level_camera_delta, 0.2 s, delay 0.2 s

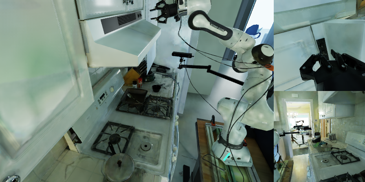R 99 70 1038, -95 20 24, 13 95 -27, 47. Camera 803, 0 54 84, 100 0 0

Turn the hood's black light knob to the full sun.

R463495519503504502499
